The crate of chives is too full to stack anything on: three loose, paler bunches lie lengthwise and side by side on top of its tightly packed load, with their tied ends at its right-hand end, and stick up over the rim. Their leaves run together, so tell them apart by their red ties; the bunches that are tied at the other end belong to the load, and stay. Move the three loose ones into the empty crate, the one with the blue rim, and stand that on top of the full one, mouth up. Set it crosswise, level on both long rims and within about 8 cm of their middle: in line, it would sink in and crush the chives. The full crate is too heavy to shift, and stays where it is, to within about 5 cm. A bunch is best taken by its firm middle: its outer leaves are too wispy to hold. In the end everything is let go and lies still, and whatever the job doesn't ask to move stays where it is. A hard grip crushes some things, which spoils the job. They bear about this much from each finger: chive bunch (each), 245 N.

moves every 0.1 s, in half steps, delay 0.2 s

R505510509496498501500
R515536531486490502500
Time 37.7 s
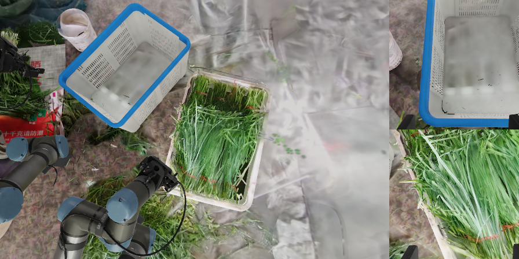C577 R477730265530587540579501439088 L335729372528587540579502439087

R530578562472480506500
R542618586461470509500
R553656595456466514500
R558680590455462519500
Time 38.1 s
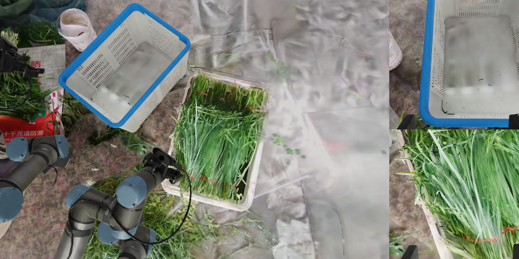C577 R480739272525591532584496446088 L335729372528587540579502439087

R556692574458462522500
R546684554463466523500
R534654534472472520500
R522602519483482515500
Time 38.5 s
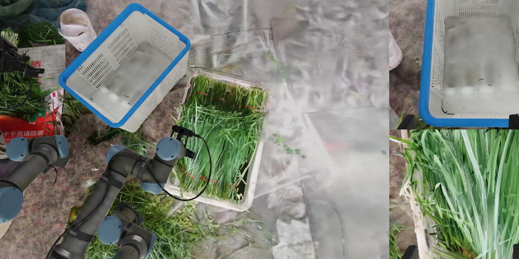C577 R490771287509599510595495468088 L335729372528587540579502439087

R511546509494492508500
R505510503
hold
hold
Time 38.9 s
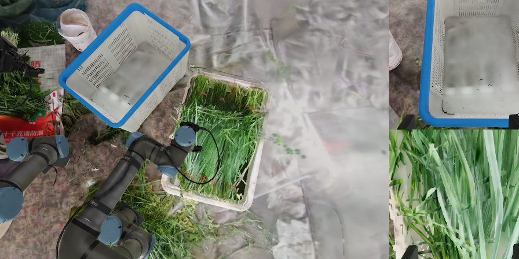C577 R493788290500600500598500478088 L335729372528587540579502439087

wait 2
R503506512
R506512521
R508518529
R506518529
R506518529
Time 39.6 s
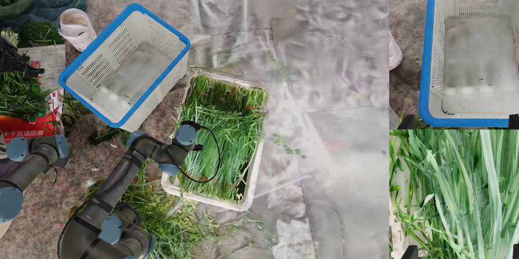C577 R494789292500600500598500478088 L335729372528587540579502439087

R506518528
R506518528
R506518528
R504514522
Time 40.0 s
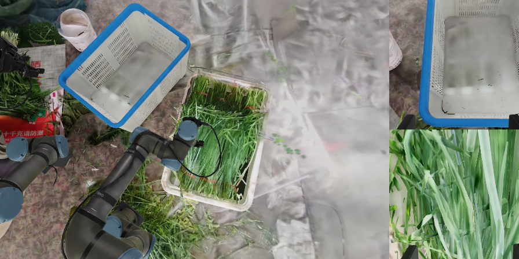C577 R495792297500600500598500478088 L335729372528587540579502439087

R503516518
R503520518
R504526522
R504526522
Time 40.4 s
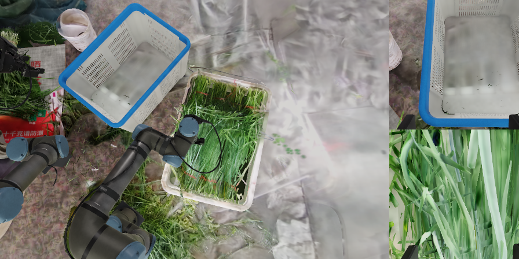C577 R496795301500600500598500478088 L335729372528587540579502439087

R501524520
R501522520
R501522512
R502522506
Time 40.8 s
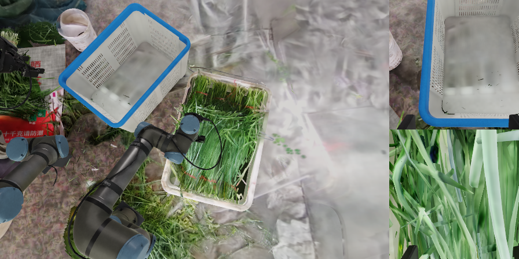C577 R497800304500600500598500478088 L335729372528587540579502439087

R501522502
R498522501
R498520501
R498518501
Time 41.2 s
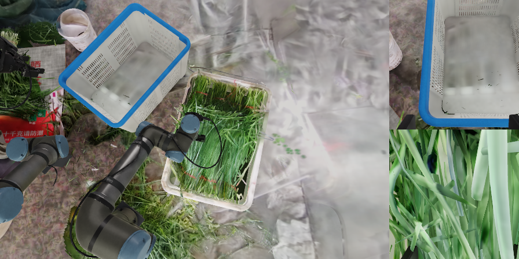C577 R497803306500600500598500478088 L335729372528587540579502439087

R498516501
R498516501
R498514501
R498514501
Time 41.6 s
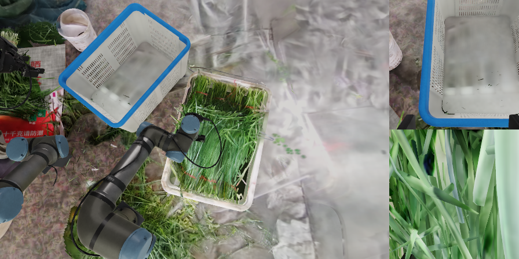C577 R498806306500600500598500478088 L335729372528587540579502439087

R498512501
R498512501
R498510501
R498508499
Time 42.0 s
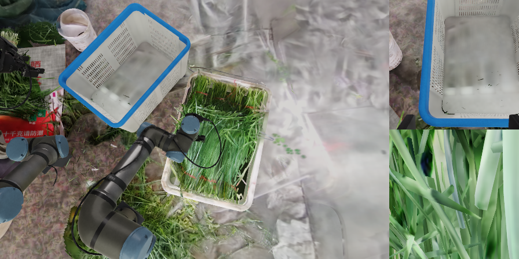C577 R498808306500600500598500478088 L335729372528587540579502439087

R498508499
R498508501
R498508501
R498508501
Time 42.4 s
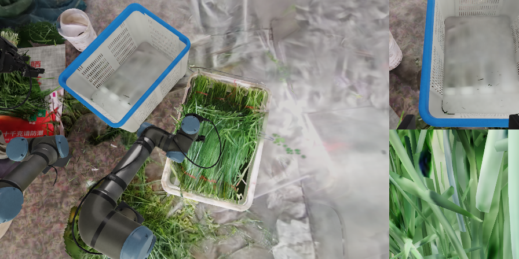C577 R498809306500600500598500478088 L335729372528587540579502439087

R498508501
R498510501
R498508499
R498508499
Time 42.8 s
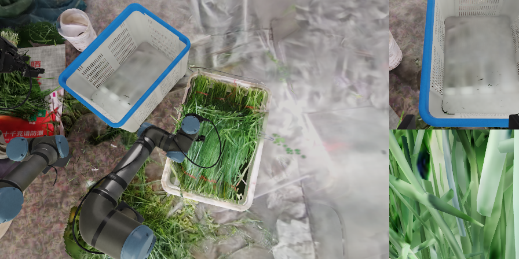C577 R498810306500600500598500478088 L335729372528587540579502439087

R498508499
R498506501
R498506501498498501460
R498504501498498501460
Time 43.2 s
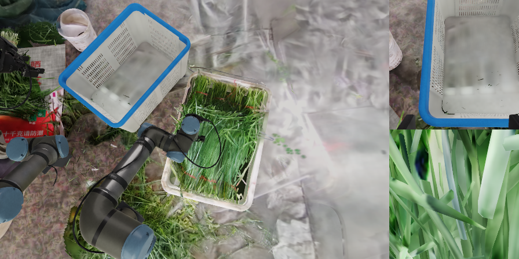C577 R498811306500600500598500478088 L335729372528587540579502439087

R498502501498498501460
R498502501500500500460
R498502501500500500460
R498502501500500500460
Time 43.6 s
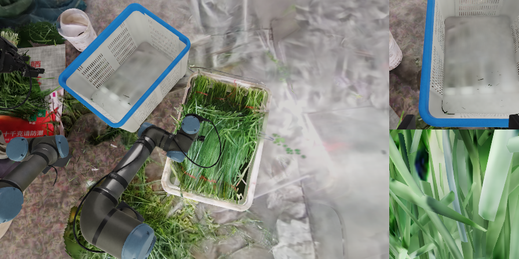C577 R498811306500600500598500478071 L335729372528587540579502439087

R498502501500500500460
hold
R498474501
R498444501
R498406501
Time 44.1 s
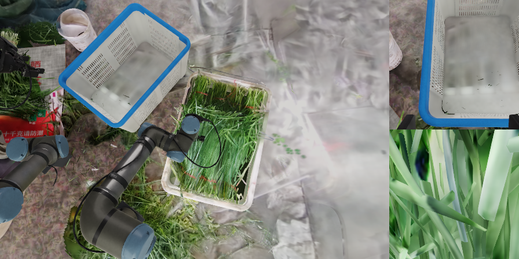C577 R498811306500600500598500478071 L335729372528587540579502439087

R499388502
R495380505
R491380511
R475390530500502500490
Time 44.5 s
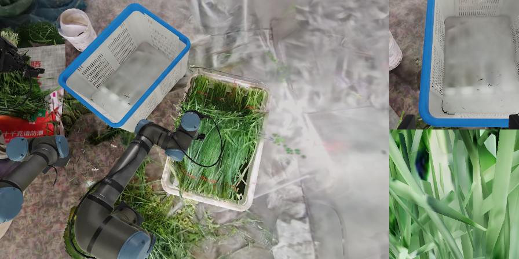C577 R497796306500600500598500478070 L335729372528587540579502439087

R461398546500506500490
R445416565500508500490
R439426573500510500490
R433434579500510500490
